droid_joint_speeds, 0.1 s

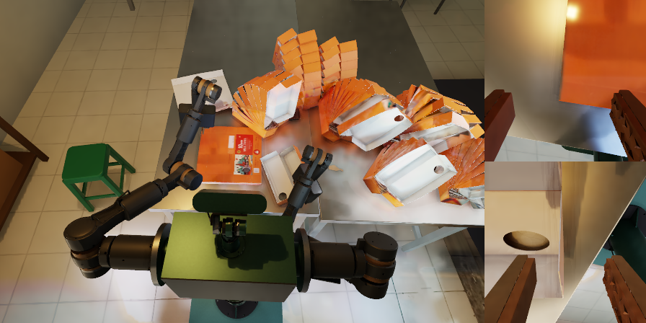R joints 146 -136 107 101 -47 -142 -122, 334 -254 90, -8 24 -97, -95 -31 0, 28. L joints -159 -126 98 -58 19 130 -30, 551 188 243, -1 14 -99, 9 -99 -14, 40. Camera -153 -34 1195, 51 2 -86, 4 -100 0

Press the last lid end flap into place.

[-0.06, -0.03, -0.03, 0.01, -0.02, 0.06, 0.02, 0.69, 0.00, 0.00, 0.00, 0.00, 0.00, 0.00, 0.00, 0.44]
